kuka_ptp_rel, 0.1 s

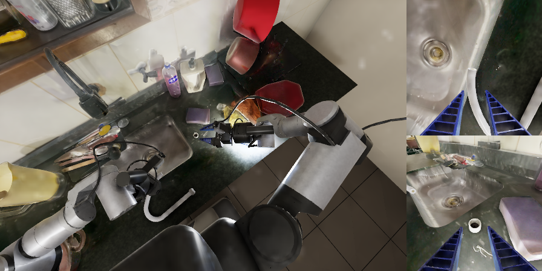R joints 102 -126 -51 -105 -58 -46 -78, 369 -264 33, 61 72 -34, 76 -65 -1, 44. L joints -81 44 -62 -116 79 87 69, 307 11 52, 7 -20 -98, -94 -35 0, 36. Camera 164 -137 754, 26 -17 -95, -57 -82 0

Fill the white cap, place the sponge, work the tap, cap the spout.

R: PTP_REL {A1 0.74, A2 -1.51, A3 -0.48, A4 0.66, A5 -1.36, A6 -0.01, A7 -1.06}
R: GRIP(43.1)
L: PTP_REL {A1 0.93, A2 -0.21, A3 -0.84, A4 0.68, A5 -1.20, A6 -0.89, A7 0.66}
L: GRIP(37.4)
